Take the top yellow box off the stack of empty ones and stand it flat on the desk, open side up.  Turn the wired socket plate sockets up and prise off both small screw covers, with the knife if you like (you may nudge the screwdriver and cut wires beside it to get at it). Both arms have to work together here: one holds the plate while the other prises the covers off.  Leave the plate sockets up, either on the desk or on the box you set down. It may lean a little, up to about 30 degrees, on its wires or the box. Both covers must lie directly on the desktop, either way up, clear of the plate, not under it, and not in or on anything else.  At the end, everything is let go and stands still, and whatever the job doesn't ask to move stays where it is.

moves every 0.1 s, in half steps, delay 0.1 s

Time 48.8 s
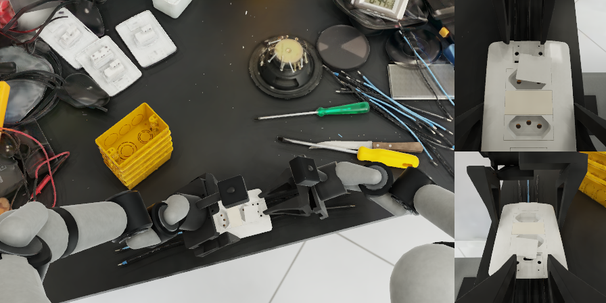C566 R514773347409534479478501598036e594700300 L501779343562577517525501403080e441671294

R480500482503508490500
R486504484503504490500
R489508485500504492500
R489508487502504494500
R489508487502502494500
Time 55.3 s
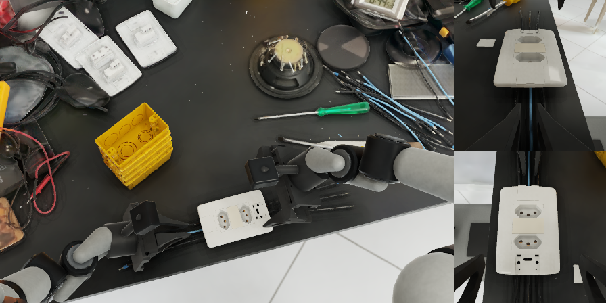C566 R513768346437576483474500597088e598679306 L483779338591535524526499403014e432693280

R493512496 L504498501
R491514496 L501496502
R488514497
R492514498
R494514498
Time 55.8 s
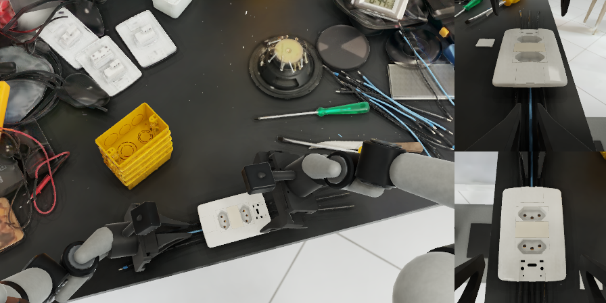C566 R511770345437576483474500597088e598680306 L483780338591534524526499403014e433694280

R496510499
R500506500
R502504501
hold
R501504502
R502504501
hold
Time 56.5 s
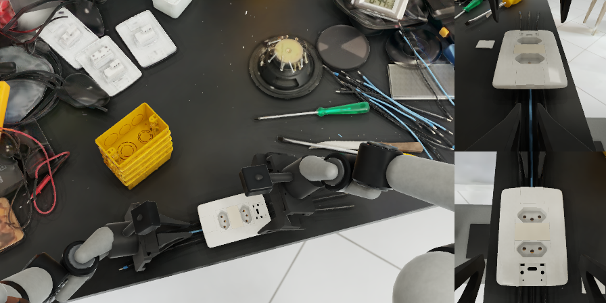C566 R511771345437576484475500597088e597681306 L484779338591534524526500403014e433694281

hold
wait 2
R488514499499500498500
R480524497
R479518494
R483514495
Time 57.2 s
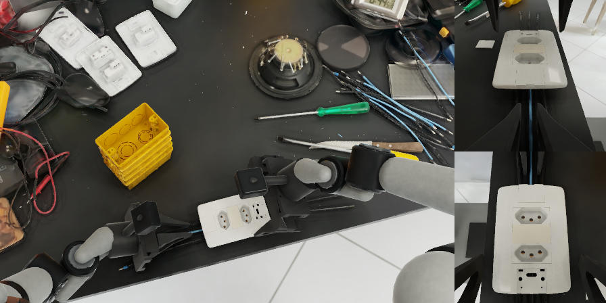C566 R509774345438577483475500597088e596683307 L483779338591534524526500403014e433694281

R488514499
R486514496
R490508499
R492508500
R492510500
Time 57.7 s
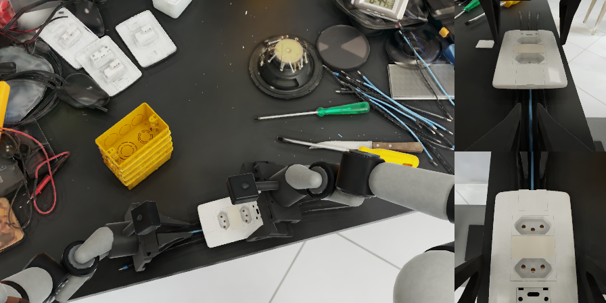C566 R506778344438577483474501597088e593687307 L483780338591534524526500403014e433694281

R490510499
R488510499
R492506500
R496502501500500500479
R499500504500500500479
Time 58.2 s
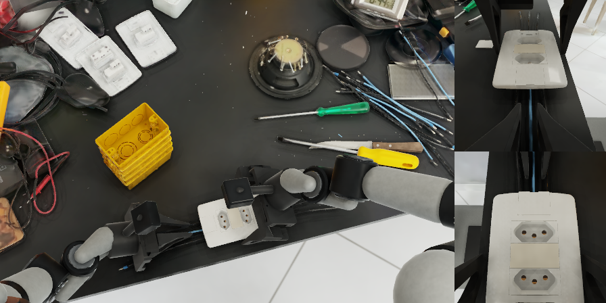C566 R504780343438577483474501597080e592689308 L483779338591534524526500403014e433694281

R499498504500500500489
R501500502500500500489
R501500502500500500489
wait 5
L508502500
L516502502499498502500
L520504503
L515504500
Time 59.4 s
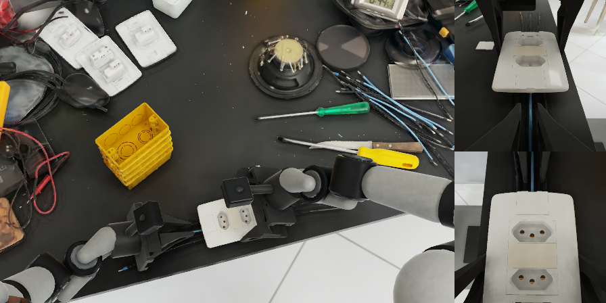C566 R504780343438576483475501597080e592689308 L485780338591534525526500403014e433694281

L512502501
L512504501
L516504502
L516502502
L510502501
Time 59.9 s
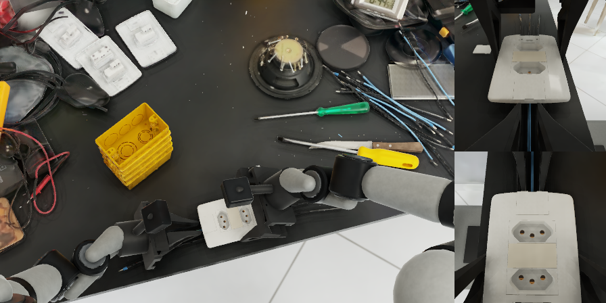C566 R504780343438576483475501597080e592689308 L488780339591534525526500403014e434694282

L505504497
L507504498
L505504497
L505504497
L507504498
L505502497
L505502497
hold
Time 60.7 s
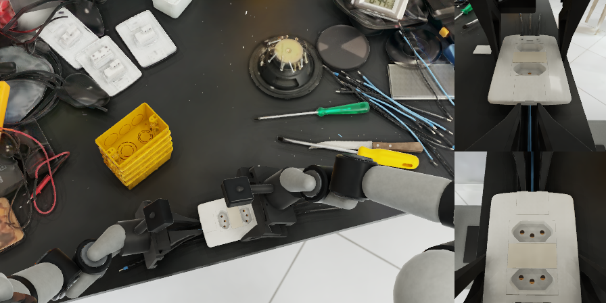C566 R504780343438577483475501597080e592689308 L488780339590535525526500404015e434693282

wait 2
L504498499
L506498500
L506494500
L506492500
L506490500
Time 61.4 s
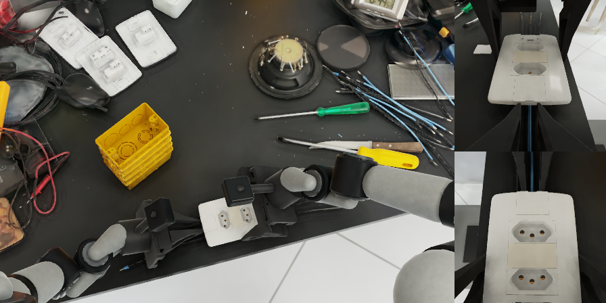C566 R504780344438577483475500597080e592689308 L488780339590536525527500404015e434693282

L506490500
L508488500
L508488500
L510486501
L510486501
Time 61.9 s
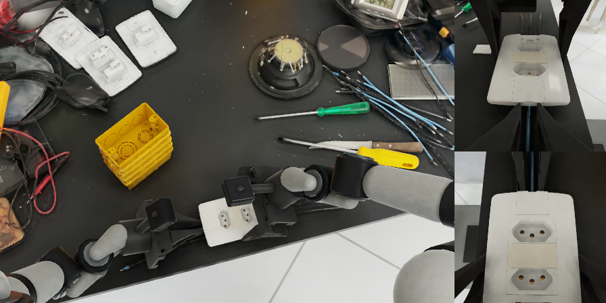C566 R504780344438577483475500597080e592689308 L489779339590536525527500404015e433692282

L510484501
L510482501
R496498499 L512478501
R496498499 L512476501
R496498499 L508484502
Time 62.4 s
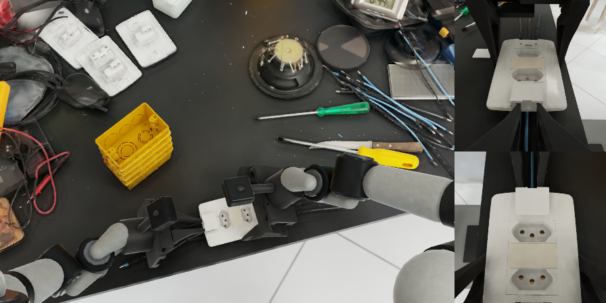C566 R504780344438577483475501597080e592689308 L491776339590536524526500403014e433690282

R494498498 L499492504
L489498503
L489498503
L489498501
L489498503
L489498503
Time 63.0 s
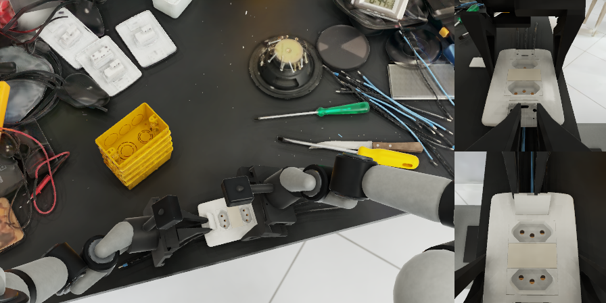C566 R504780344438577483475501597080e592689308 L492776339591535524525500403014e433690282

L493498502
L495498503
L496500501
L496500501
L496500501
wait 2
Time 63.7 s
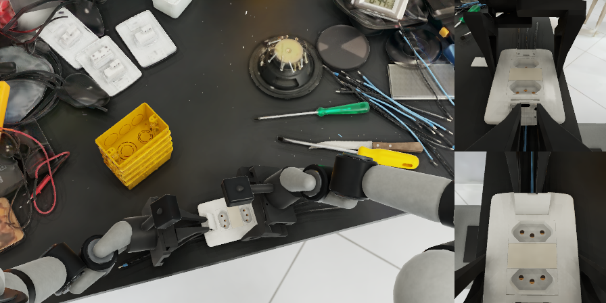C566 R504780344438577483475501597080e592689308 L491775339591535524526500403014e432689282

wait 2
L503496503
L507492506
L511494507
L515496504
L518500501
L520500501
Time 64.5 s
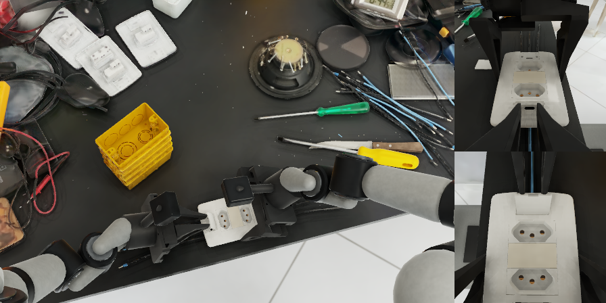C566 R504780343438577483475501597080e592689308 L491774340591535524526500403014e432689283

L520498501500500500533
L518498501500500500533
L512500501500500500520
L510502501
L511502499
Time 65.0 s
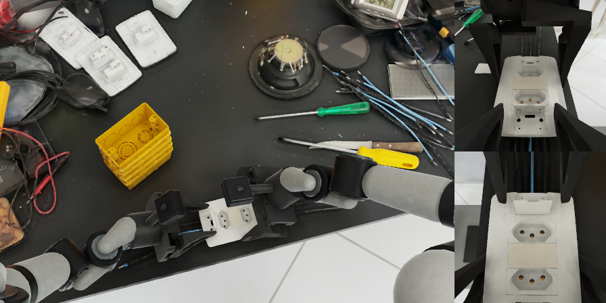C566 R504780343438577483475501597080e592689308 L493774341591534525526501404047e433688283

L509502498
L508502500
L509502498
L506502500
L504502499
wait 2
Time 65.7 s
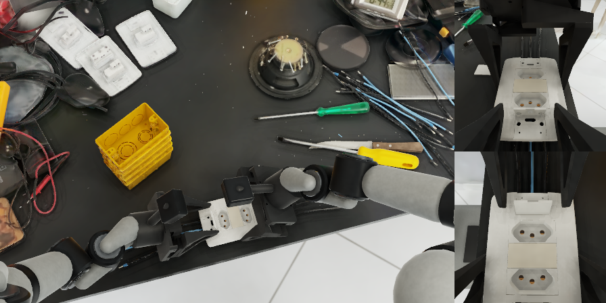C566 R504780343438577483475501597080e592689308 L494774341591534525527500404047e433689283

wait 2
L504500499
L510502501
L515502500
L513502499
L506502500500502500470
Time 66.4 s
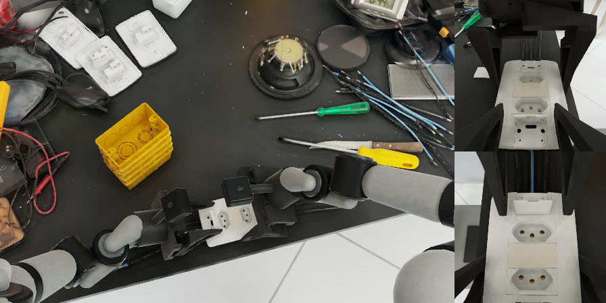C566 R504780343438577483475501597080e592689308 L496774342591534526527501404047e434689284

L502502499499502502470
L501502498499502502484
L499504498499500502491
L499506496498500501491
L499506496498500499491
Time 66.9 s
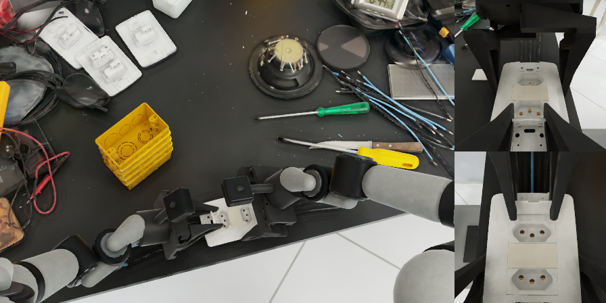C566 R504780344438577483475501597080e592689308 L497774342591534525526501404028e434689284

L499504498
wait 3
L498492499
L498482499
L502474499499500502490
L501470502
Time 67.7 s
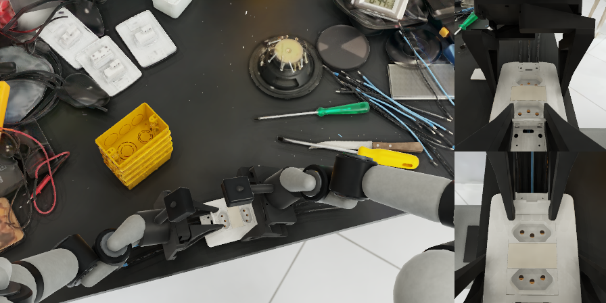C566 R504780343438577483475501597080e592689308 L497773341590535524526500403028e433687284

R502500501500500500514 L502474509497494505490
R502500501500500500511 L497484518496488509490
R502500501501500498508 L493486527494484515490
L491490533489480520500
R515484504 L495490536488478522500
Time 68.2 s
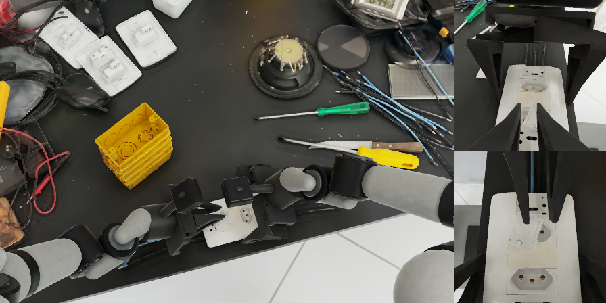C566 R504780343438577483475501597088e592689308 L497771343585545528533496406015e432680285

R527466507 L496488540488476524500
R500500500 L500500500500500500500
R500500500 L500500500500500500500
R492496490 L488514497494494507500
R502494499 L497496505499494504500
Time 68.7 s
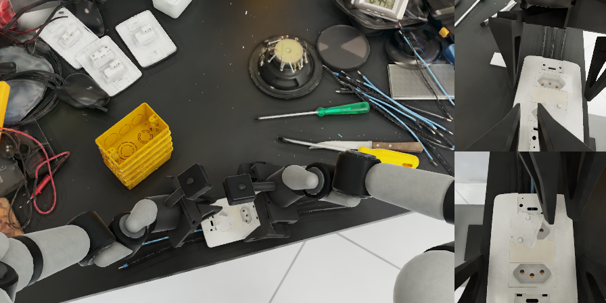C566 R504777343438577483474500596088e593687308 L495773346575558531543493410016e432675287

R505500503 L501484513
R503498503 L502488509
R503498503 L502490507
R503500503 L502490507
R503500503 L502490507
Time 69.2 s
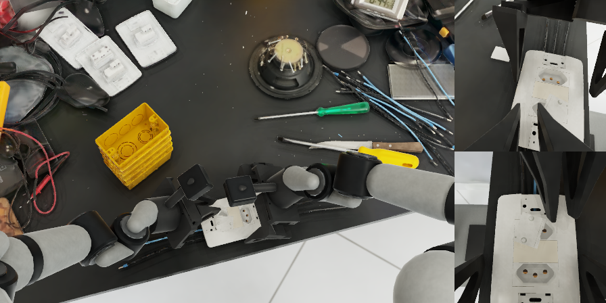C566 R505777343438577483474501597088e593687307 L495773346575558532544494410016e432674287

L501492504
L499496502
hold
hold
hold
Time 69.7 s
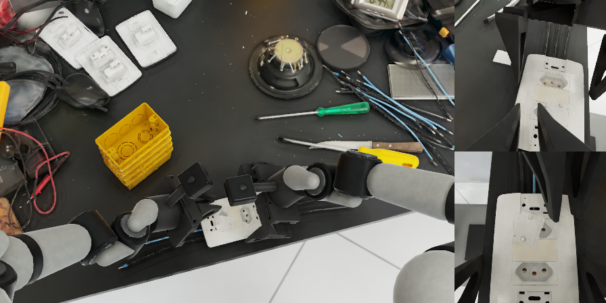C566 R505777343438577483474500597088e593687307 L495772347575558533544494411016e432674287

hold
R496504501 L503500497501506496526
R493508502499500502500 L505498495504514493526
R494512500 L506500491506522491514
R491514502 L509504482507526489500
R488510497499500504479 L516504479506530485500
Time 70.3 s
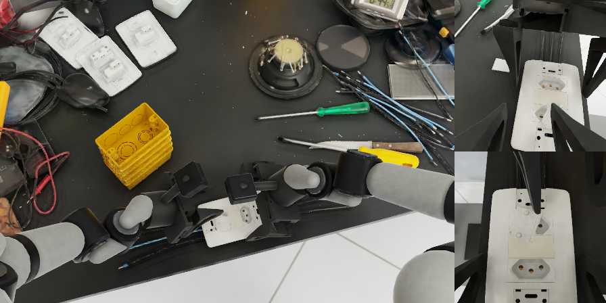C566 R505779344438577484475501597088e593687308 L496770347582551527534496406041e433677287

R493506496499500502479 L520502480508534486500
R497504497499500502489 L518504478508532486500
R497502495499500502489 L518504478507530487500
R497504495500500500489 L513508483504520493500
R497504495 L512506487502516494500
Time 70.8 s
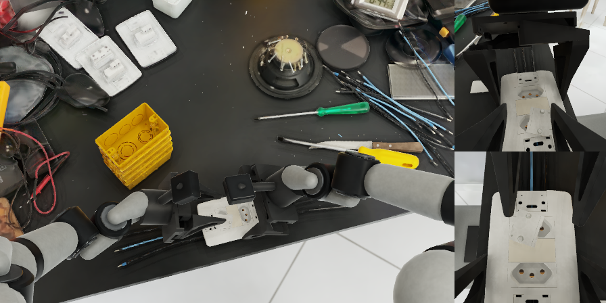C566 R505779344438577483475501597080e592688308 L498769343591539510511500401041e435684287

R497504495 L512502485504518493500
R497502495 L509510488503514495500
R499502496 L509520490501508498500
L507520489
L506512491
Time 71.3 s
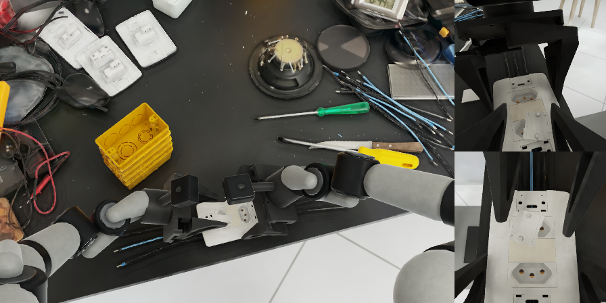C566 R504779344438576483475501597080e592688308 L499770342593535504503502400041e438688288

L503506495
L503504495
L503504495
L503504495
L503504495
L503504497
L502502499
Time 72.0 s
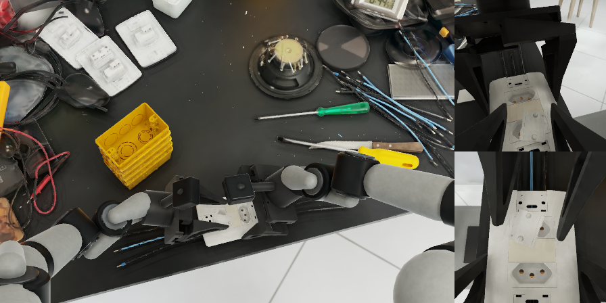C566 R504779344438576483475501597080e592688308 L500771342593536503502502400041e438689288

L502502499
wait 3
L499508498
L499514496
L499514496
L503512497
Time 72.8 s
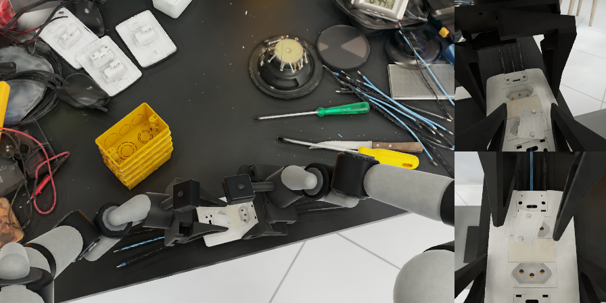C566 R504779344438576483475501597080e592688308 L500773341593536503502502400041e439690288

L502512499
L502514499
L501514498
L502506499500500500473
L502506499498500499473
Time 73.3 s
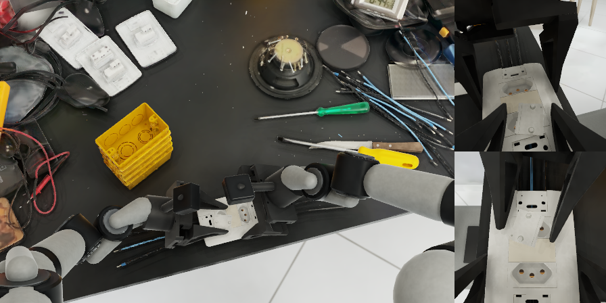C566 R504779344438576483475501597080e592688308 L500775341594535502501503400035e441693288

L502504501498498499485
L499504502498498501492
L499504502499498502492
L499504502499498502492
L499504502
L499504502
L499504502
L499504502
L499504502
L499502502
L499504502
L499504504
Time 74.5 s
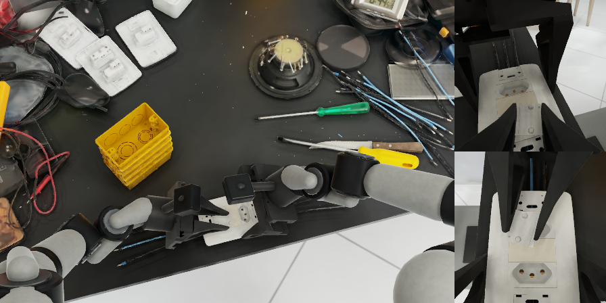C566 R504779344438576484475500597080e592688308 L500775340594535501500503400023e441693288

L499504502
hold
L499502502
hold
L499504504
L499498504
L499492504
L497488503
L497484503
L490484506
L491484504
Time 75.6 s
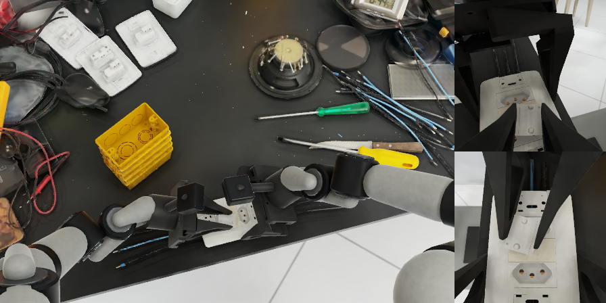C566 R504779344438576483475501597080e592688308 L501773340594535500499503400023e440691288

L493484504
L492482506
L492480506
L492478506
L493486504
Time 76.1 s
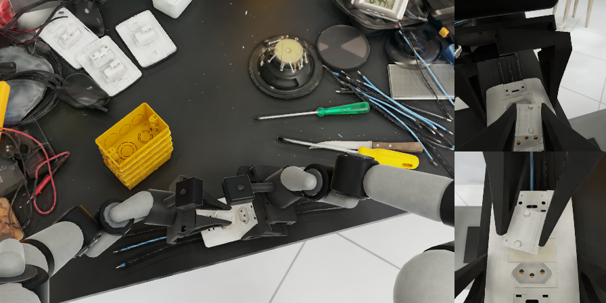C566 R504779344438576483475501597080e592688308 L501769341594535500499503400023e438688288

L493494504
L494500500
L494500500
L494500500
L495500503
hold
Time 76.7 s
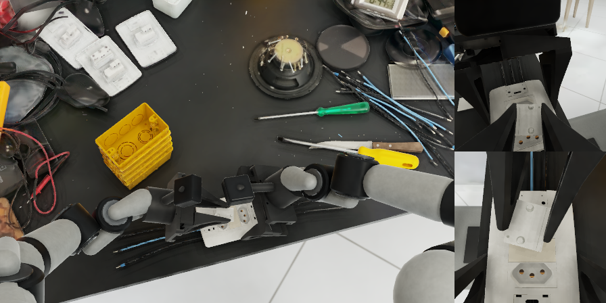C566 R504779344438576483475501597080e592688308 L500768341594535501500503400023e437686288

hold
hold
R502500501500500500514 L495502505497494503490
R502500501500500500511 L491504512494488509490
R500500500500500500508 L484504521492482514490
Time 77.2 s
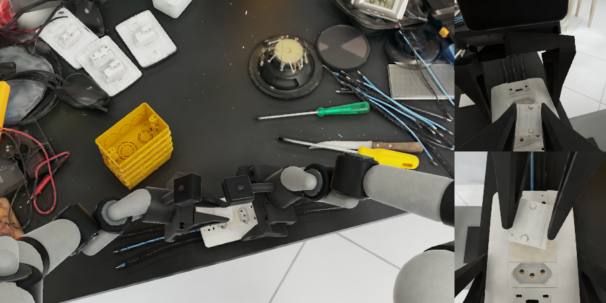C566 R504779343437576483475501597088e593688307 L500768342592538504504500400023e436684288

R499496504 L480504528494478517490
R513480507 L480502530493476521490
R526464513 L480504530490474522490
R541448517 L491498529491476520490
R549442519 L498498524491480518490
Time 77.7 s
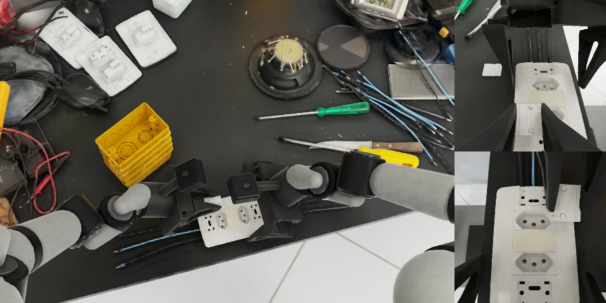C566 R509775344438577483476501597088e595684307 L495770349581555519527494404023e434676289

R540450514 L502498517495486513490
R542452515 L502498517495486511490
R544448515 L506500516493484513490
R550442521 L511498515493484513490
R554444524 L511496520494482517490
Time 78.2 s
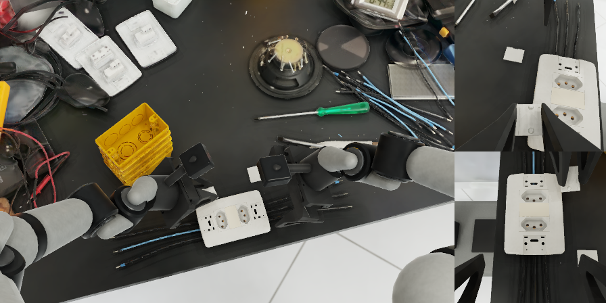C566 R519765347438577483475502597088e601674304 L494771353570566527542492410023e435671290

R553444520 L509498521491480518490
R535458515 L512496516495486511490
R526466513 L512496518495484513490
R521466507 L507500522491478518490
R511474507 L515494529491476520490
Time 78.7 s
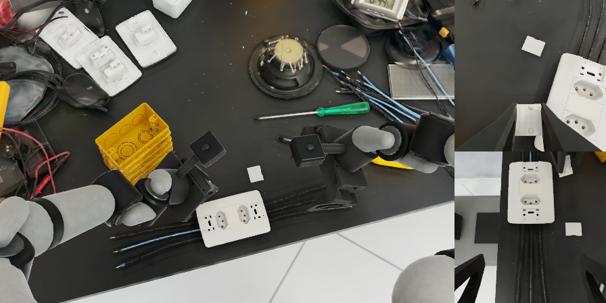C566 R530756351438577483476502597088e605666301 L493772356553578532559493420023e438667293

R506484508 L519492530491476518490
R498492501 L516494525492478516490
R496492501 L510496525492480516490
R494492500 L507508522495484513490
R496492501 L510520519498490508490
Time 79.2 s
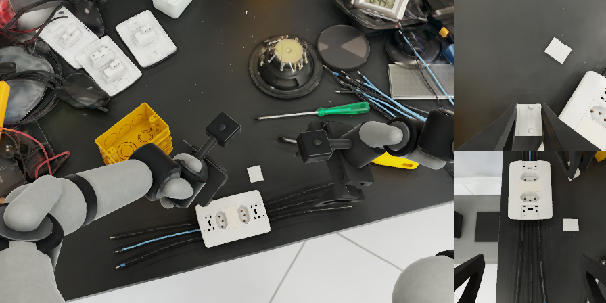C566 R532755351439577484476501597088e606664300 L494772362532589534575498434023e445667297

R498492501 L510532509497494503490
R498494501 L510540501
R498496501 L510536501
R496498499 L510534503
L510520503
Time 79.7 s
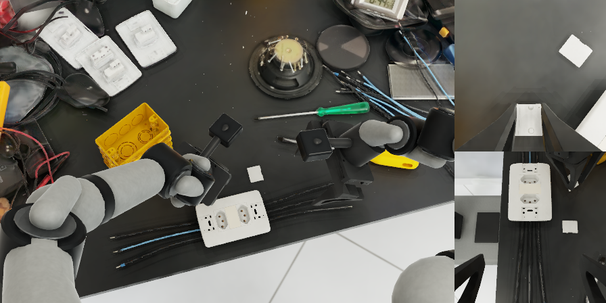C566 R532754352438577483475501597088e606664300 L493780363527591533578500438023e450672299

L514506504
L513498505503502497522
L511498505503502497522
L509500504502502499515
L509500504
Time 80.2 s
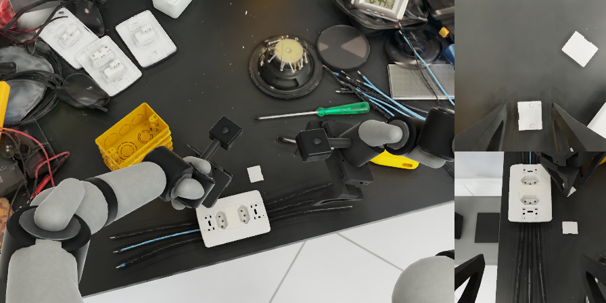C566 R531754351438577483475501597088e606664300 L493781363527590533578500438042e451674299

L508500502
L505500503
hold
hold
hold
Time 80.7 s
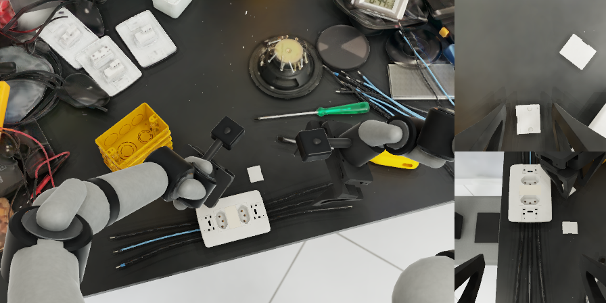C566 R531754351438577483475501597088e606664300 L494782364527590534578500437043e451673299

L498478499
L495460497
L490438497499500502540
L477428502499498504540
L477446502499498504532
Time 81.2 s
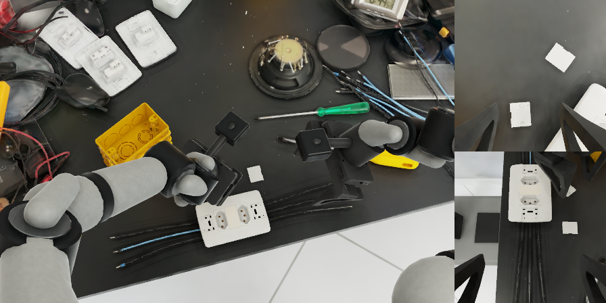C566 R531754351438577483475501597088e606664300 L496772362529590533576498436077e449667299

L478446505497500505513
L479436501492502508505
L484432504492504508500
L477428510494504507500
L468434504492504508500
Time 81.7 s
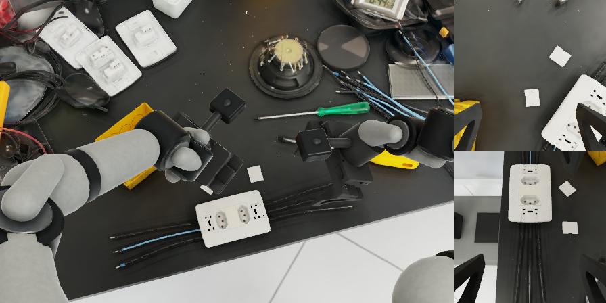C566 R531754351438577483475501597088e606664300 L493759364526592529575500434089e447656298

L467438506492502508500
L458444512492504508500
L444454510491506510500
L432460515493504511500
L426470516493502511500
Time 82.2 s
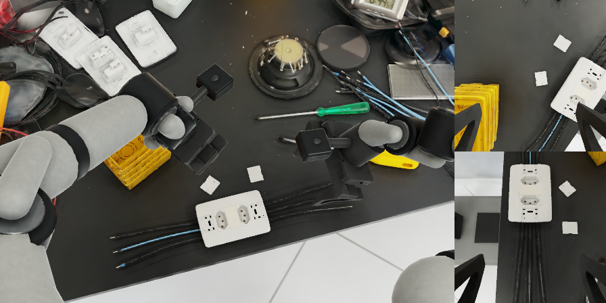C566 R531754351438577483475501597088e606664300 L483744367522595520571498429089e448645296

L423484511493502511500
L423490509493502511500
L451494504494500507500
L460494504496500507500
L460496502496502507500
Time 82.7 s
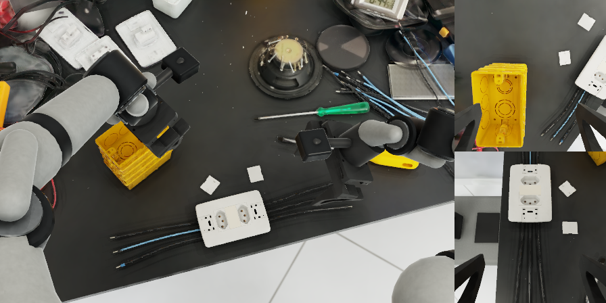C566 R531754351438577483475501597088e606664300 L471742370518597516569499428089e448643295

L453496504496500507500
L466496504
L473496501497502503500
L477496500
L479496503499500504500
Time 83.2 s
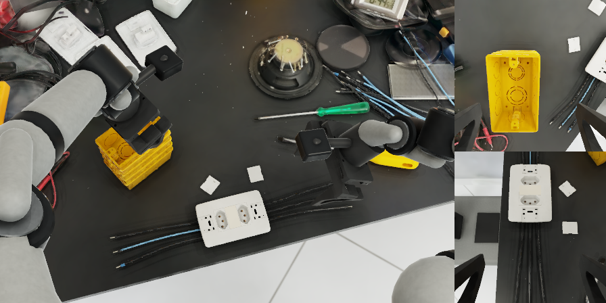C566 R531754351438577483475501597088e606664300 L464742370516598512568498427089e448643295

L481496503
L479496503499502504500
L479496503497502503500
L485496502
L493498502
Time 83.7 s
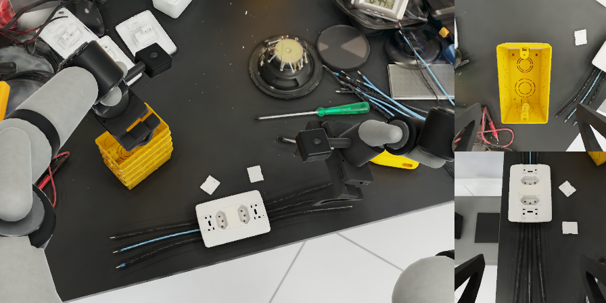C566 R531754351438577483475501597088e606664300 L460741371515598511567498426089e448643295

hold
L496498499
L496500499
L496500499
L496498499
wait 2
